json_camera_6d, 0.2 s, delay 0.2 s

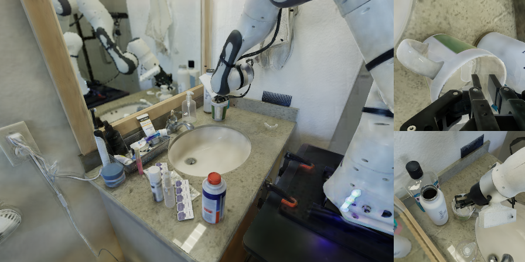R 115 -168 1061, -6 48 88, -45 -80 40, 17. Camera 499, -1 -86 -51
{"arm": {"position": [0.115, -0.168, 1.061], "rotation": [-0.891, 0.368, -0.265, -0.449, -0.798, 0.402], "gripper": 0.017}}

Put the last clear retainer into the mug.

{"arm": {"position": [0.141, -0.199, 1.008], "rotation": [-0.849, 0.432, -0.305, -0.525, -0.753, 0.397], "gripper": 0.017}}
